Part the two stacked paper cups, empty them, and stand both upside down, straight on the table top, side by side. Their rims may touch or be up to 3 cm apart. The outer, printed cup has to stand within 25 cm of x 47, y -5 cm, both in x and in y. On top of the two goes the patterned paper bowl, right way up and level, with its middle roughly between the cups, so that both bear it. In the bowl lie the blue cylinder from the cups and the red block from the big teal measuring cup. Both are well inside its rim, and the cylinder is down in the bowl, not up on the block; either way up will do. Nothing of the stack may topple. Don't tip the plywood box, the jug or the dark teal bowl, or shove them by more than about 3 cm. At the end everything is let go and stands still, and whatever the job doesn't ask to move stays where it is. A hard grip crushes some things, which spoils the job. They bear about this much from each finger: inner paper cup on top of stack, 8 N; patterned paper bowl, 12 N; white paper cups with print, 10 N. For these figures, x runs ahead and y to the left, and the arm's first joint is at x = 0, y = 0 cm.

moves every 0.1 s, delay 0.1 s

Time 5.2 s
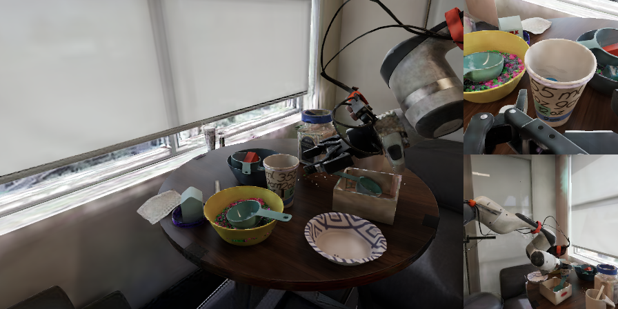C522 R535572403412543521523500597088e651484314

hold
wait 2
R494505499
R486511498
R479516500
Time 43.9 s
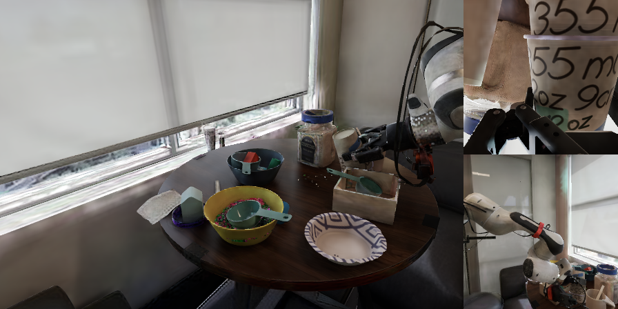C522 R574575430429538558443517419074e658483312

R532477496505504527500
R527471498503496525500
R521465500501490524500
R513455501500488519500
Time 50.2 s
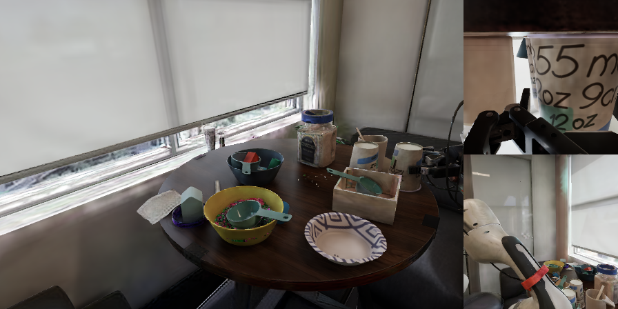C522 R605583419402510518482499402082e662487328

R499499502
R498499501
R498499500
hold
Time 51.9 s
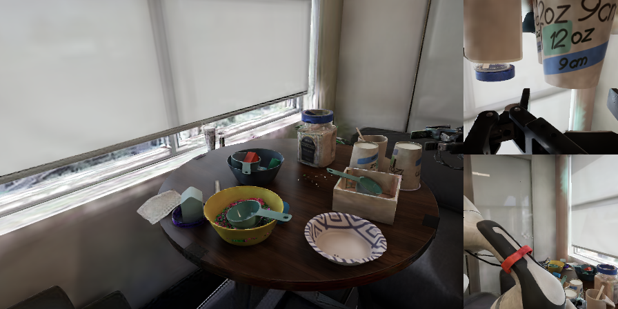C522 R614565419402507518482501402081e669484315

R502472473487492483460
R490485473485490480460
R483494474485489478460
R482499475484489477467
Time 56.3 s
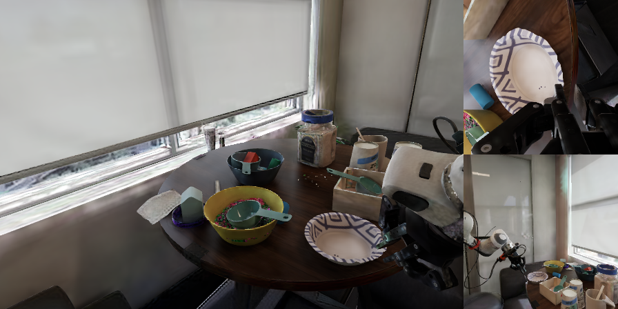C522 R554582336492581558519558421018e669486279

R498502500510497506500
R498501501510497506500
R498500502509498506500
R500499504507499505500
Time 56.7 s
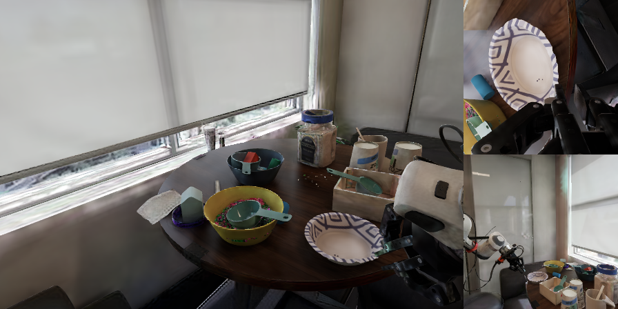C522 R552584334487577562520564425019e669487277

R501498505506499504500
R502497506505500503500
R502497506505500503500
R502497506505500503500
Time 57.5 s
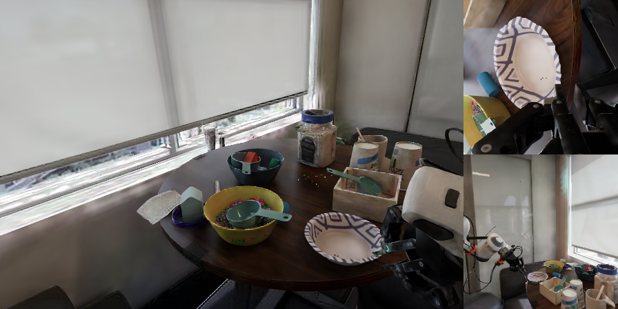C522 R552584335484574565518567428019e670488274

hold
hold
hold
hold
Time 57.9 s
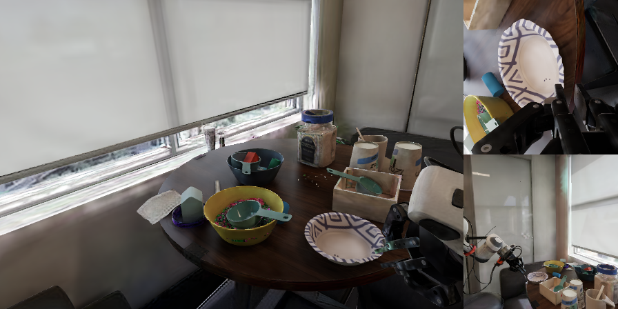C522 R553583335483573567517569429019e671489273

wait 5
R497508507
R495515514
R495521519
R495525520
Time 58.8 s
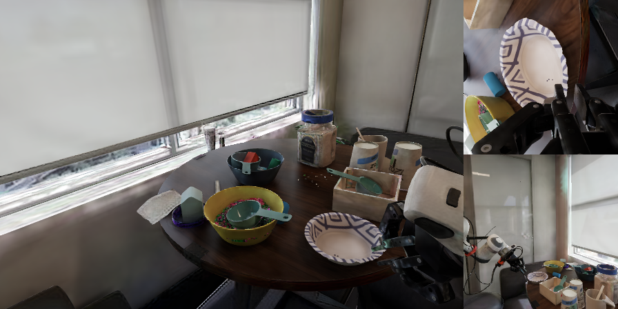C522 R552585338483572567517569430019e668488274

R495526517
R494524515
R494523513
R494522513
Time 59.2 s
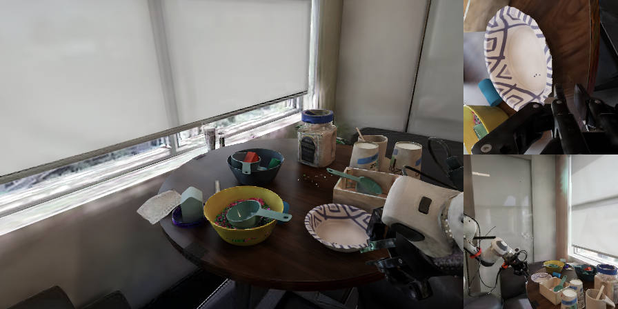C522 R551591344483573567518569430019e662487276

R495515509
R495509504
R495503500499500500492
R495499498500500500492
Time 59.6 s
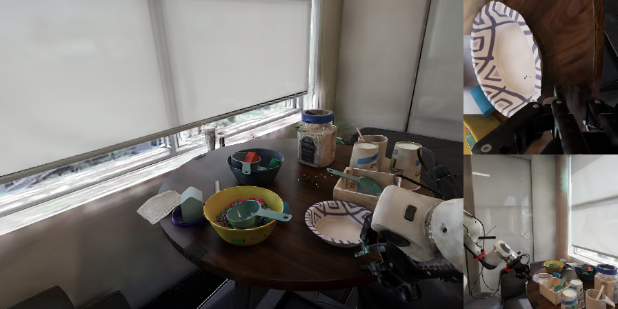C522 R551596347484573566518568429018e658486279

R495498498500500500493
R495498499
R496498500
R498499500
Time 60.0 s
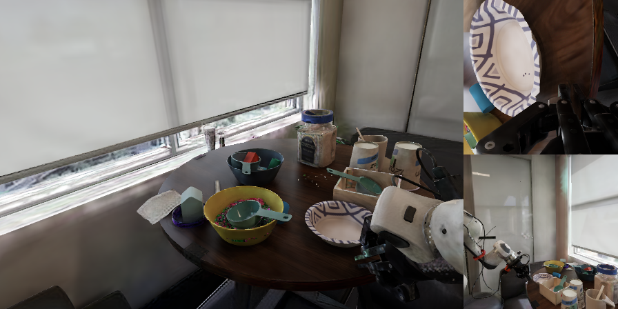C522 R550595346483573566518568429010e657486279

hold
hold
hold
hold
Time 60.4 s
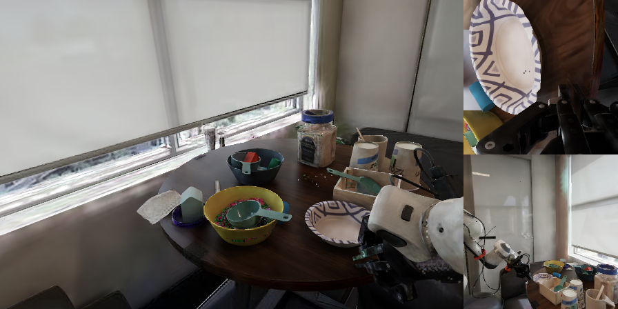C522 R549595346483574565518568429010e657486280

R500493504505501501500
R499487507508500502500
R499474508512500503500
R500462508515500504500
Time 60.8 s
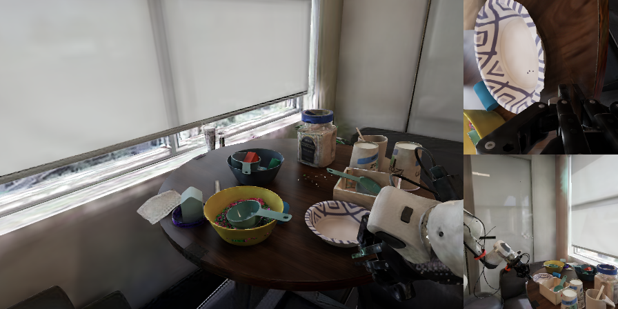C522 R549594347483571569517571432010e657486279

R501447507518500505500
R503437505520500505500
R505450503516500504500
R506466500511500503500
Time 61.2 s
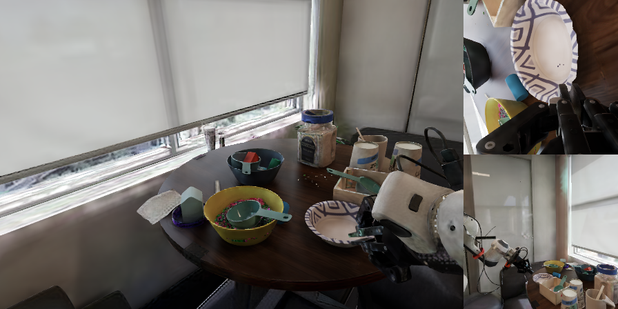C522 R547583349481561577515579441010e660488274

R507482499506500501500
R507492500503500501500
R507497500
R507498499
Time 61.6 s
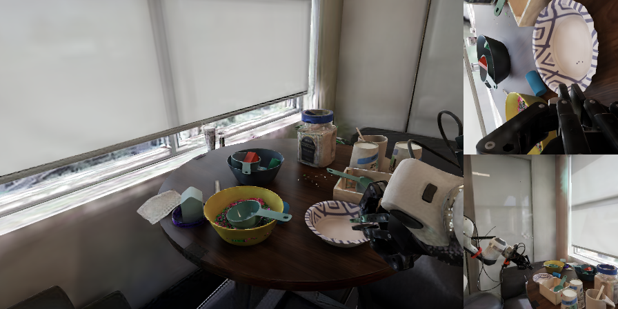C522 R547577349480555581513583446010e663490269

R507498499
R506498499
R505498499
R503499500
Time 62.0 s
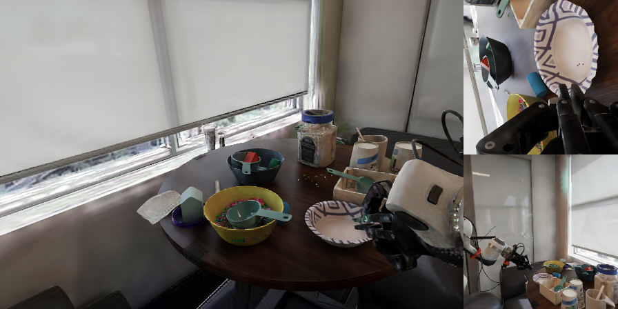C522 R549576349480554582513584448010e664490268

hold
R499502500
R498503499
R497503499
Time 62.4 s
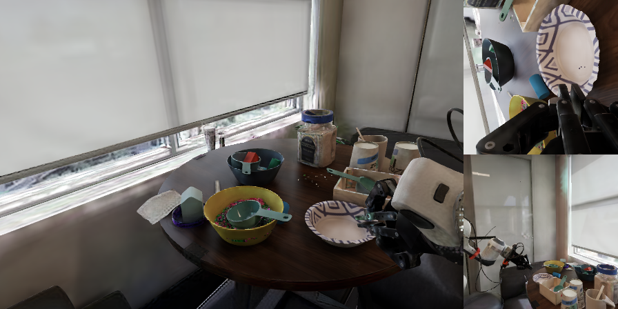C522 R550575350480553582513584448010e665491267

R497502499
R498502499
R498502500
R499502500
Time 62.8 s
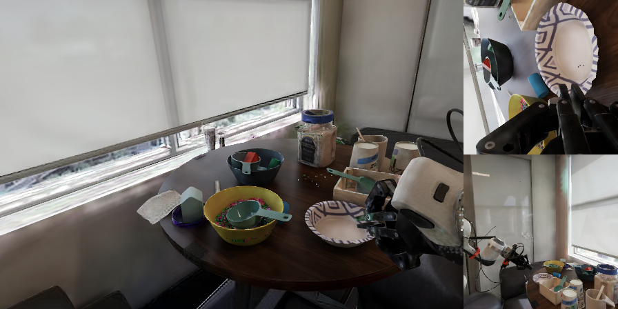C522 R549576349480554582512584447010e665491267

R499502500
R499502500
R506507500494497497509
R512512499490495496509
R516514499488493495507
R513511498491494496500
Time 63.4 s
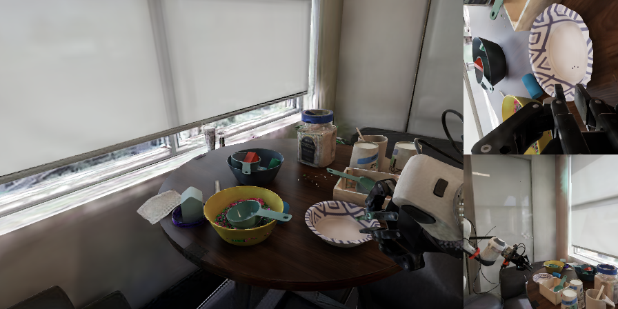C522 R551577349479559578515581443019e667490268

R512509497493495496500
R511508496494495497500
R510507496494495497500
R511506497494496497500
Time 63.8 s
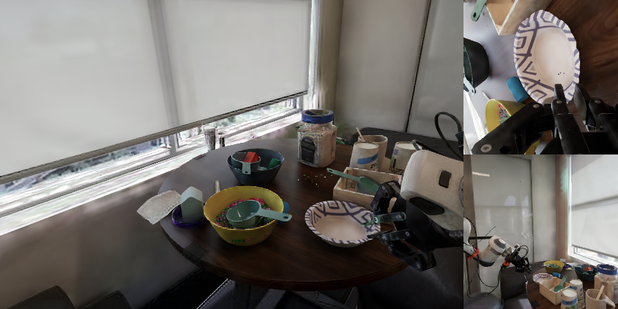C522 R554581349477567571520575436019e670489272

R511505498495496497500
R511505498495496497500
R510504498495496498500
R508503498497497498500
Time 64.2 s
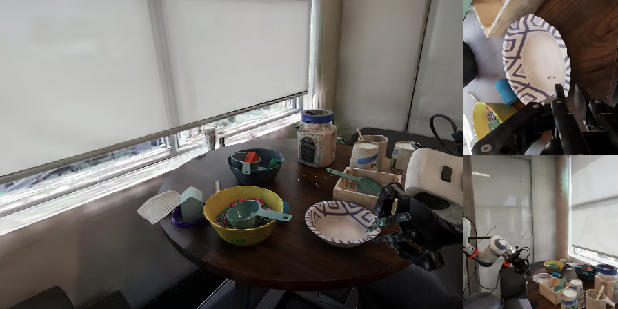C522 R557583349476572565524569432019e673488274

R506500498
R504499498
R503498498
R503498499
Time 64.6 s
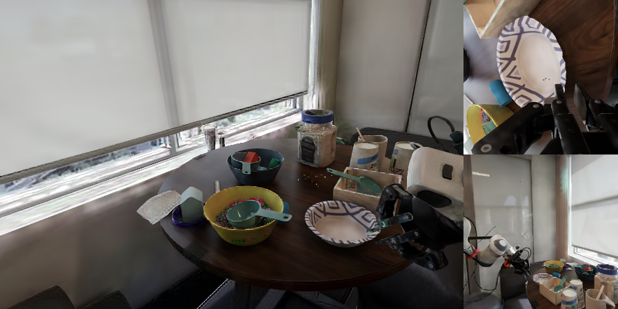C522 R557584349476574563525568431019e674488275

R504498499
R504498500
R503498500
R503498500
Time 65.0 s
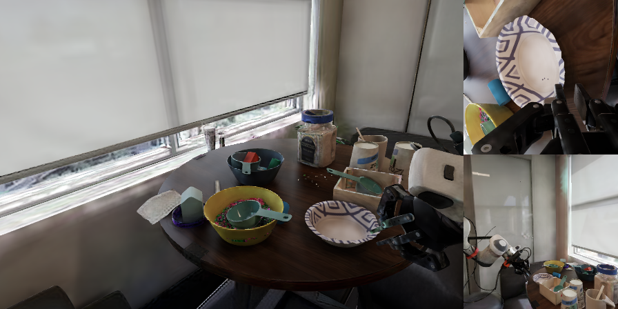C522 R557584348476574563526568431019e674488275

R502498500
hold
hold
hold
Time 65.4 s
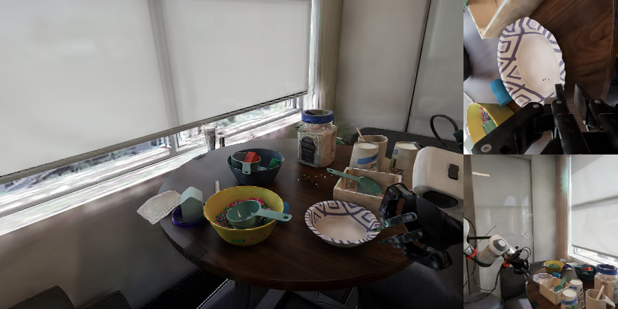C522 R558583348476573564526568432019e675489274

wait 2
R497508507
R495516513
R492521518
R489525520
R486527519
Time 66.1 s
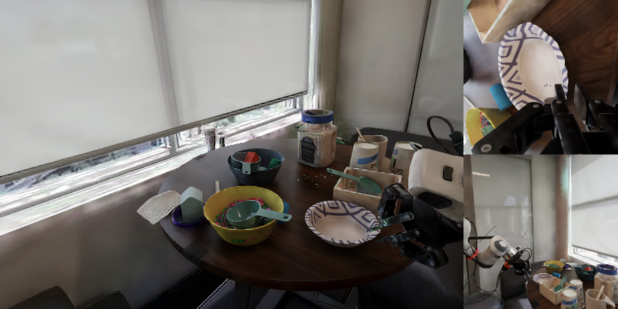C522 R559586352477573564528568432019e672488275

R485526517
R483524515
R481522515
R481516510499500503500
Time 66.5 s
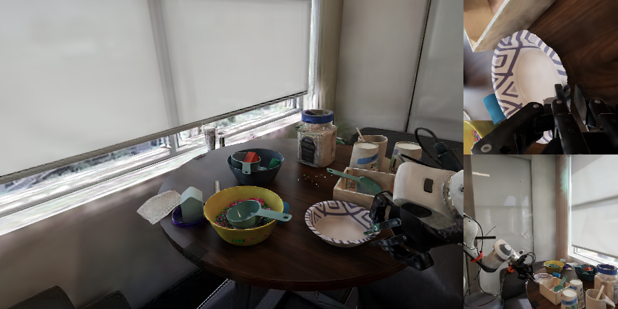C522 R559592357478573565528568433019e665487277

R482511505498500503500
R483506501498500503492
R485503499499500503492
R486501499499500503493
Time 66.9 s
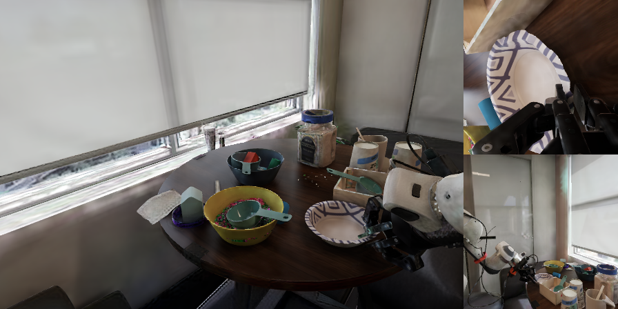C522 R557595359478573564528568432014e660486280

R487502500499500503500
R489502500499501503500
R492503501
R496502500
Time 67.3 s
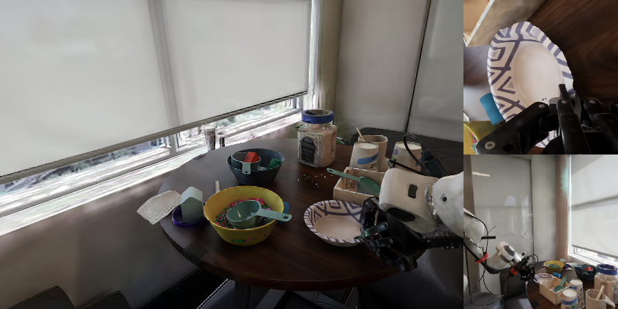C522 R555595359476573564527568432010e659486281

hold
hold
hold
R498493502504500501500
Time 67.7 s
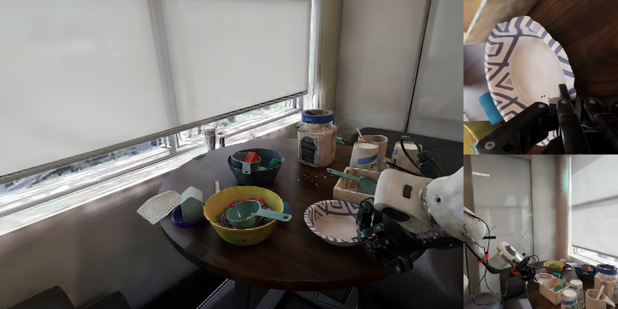C522 R554596359476574563526568431010e657485282

R495487504507500502500
R492473504512500504500
R491461505515500505500
R492446504518501506500
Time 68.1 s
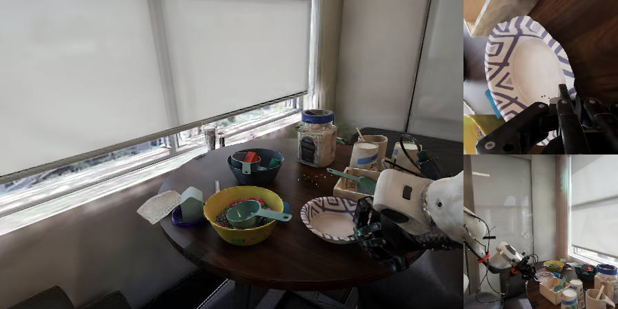C522 R550592359472569567525572436010e658486279

R495436504520502506500
R500448504517502504500
R504464503512502503500
R508480502508502501500
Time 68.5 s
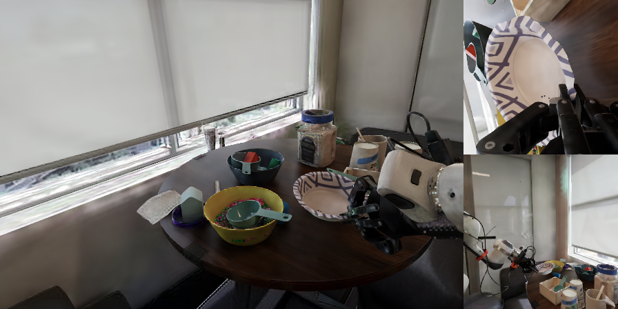C522 R547580360469559575521581445010e660488273

R509490502505502500500
R509495501504503499500
R509496501503503499500
R508496500503502500500
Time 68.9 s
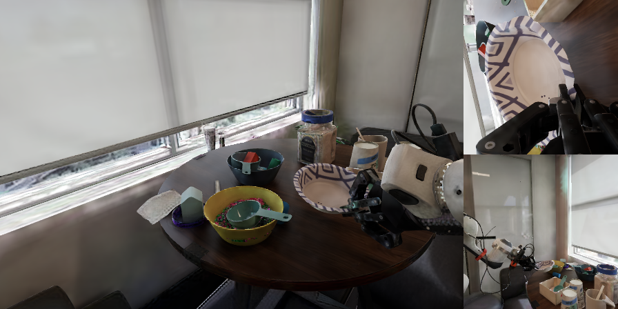C522 R547577360469556577520583448010e661489270

R506496499
R505498499e506501499
R504499499e504500501
hold
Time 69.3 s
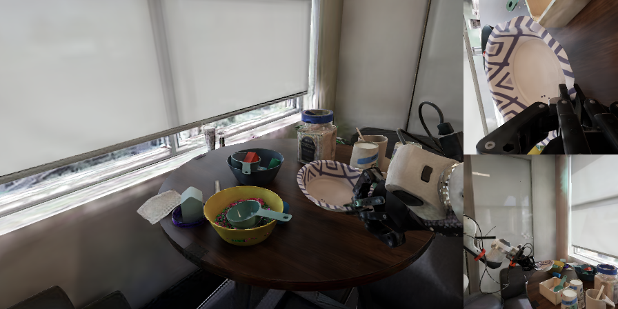C522 R549576360470554579519584450010e663490269

hold
R500501502
R499501502
R498502501
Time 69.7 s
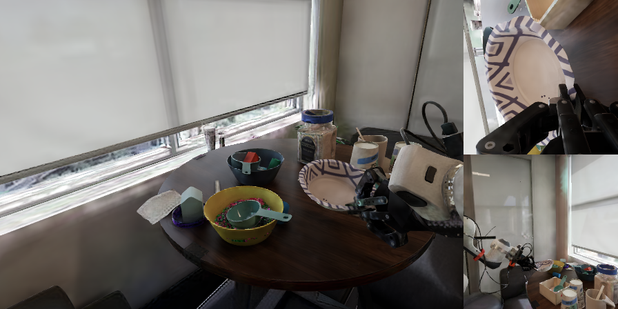C522 R549576360470553579519585450010e663490269

R498503499
R498503499
R498503499
R498503499
R498502500
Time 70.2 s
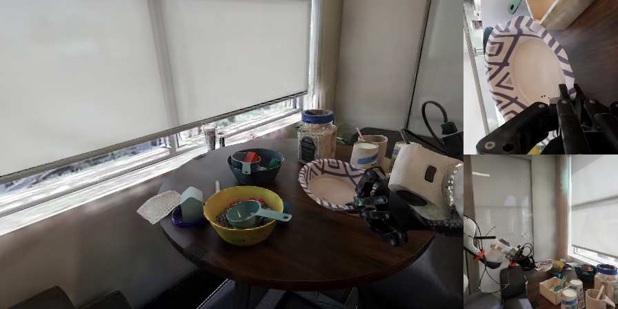C522 R549576360470554579519584450010e663490269

R498501500
R498500500
R498499500
R497499499
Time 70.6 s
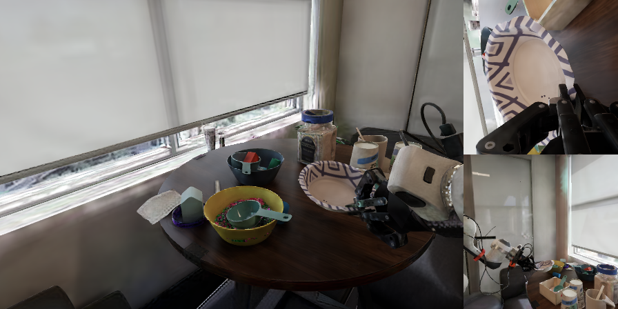C522 R549576360470554579519584449010e663489270

R497498499
R506491509499503500500
R516484519498506500500
R521481524498508499500
R527477528498510498500
R531475529499510497500
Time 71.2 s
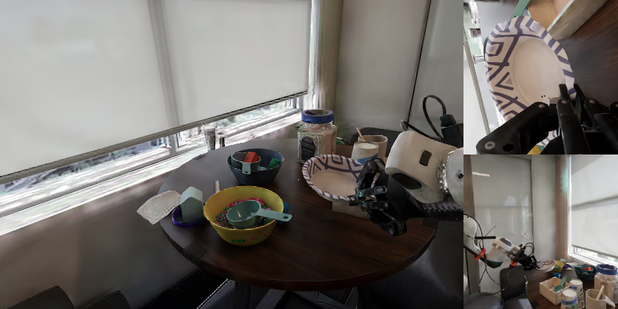C522 R552573365473556578515583446010e665489271

R530475526499510497500
R532476527499510497500
R534477528499511497500
R532480526499510497500
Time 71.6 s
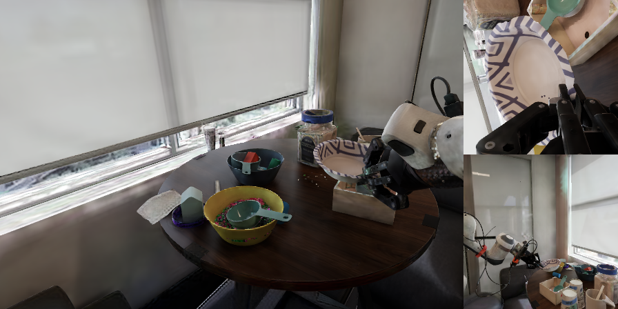C522 R560568374481558579509582443010e667489272

R534484528499511497500
R536487529498511497500
R534489528498511497500
R536490531498511496500
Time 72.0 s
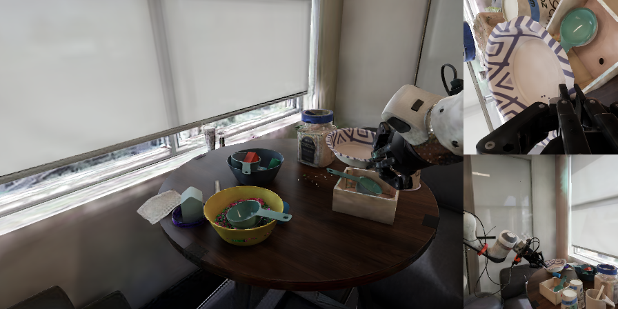C522 R569564384491559580502580441010e668488273

R537490533498512496500
R534492530497511496500
R534493531496512497500
R534495533496512497500
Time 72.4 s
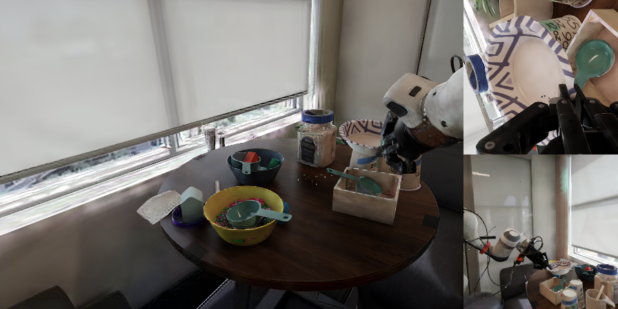C522 R578562392499560580496580440010e668488273

R531496531496511497500
R531498532495511497500
R529498530495510497500
R527498528495510497500
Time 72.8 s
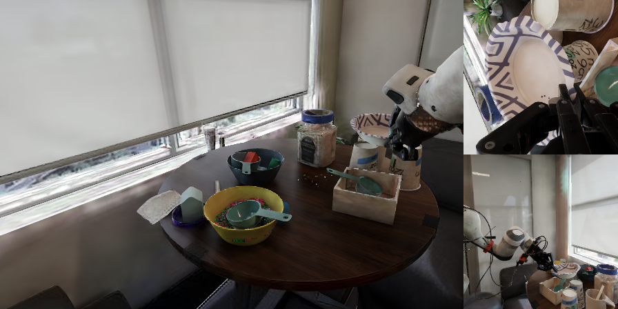C522 R588560403509562578488579439010e665487276

R521499522495508497500
R515505516491505498500
R510511511488503498500
R508513508486502499500
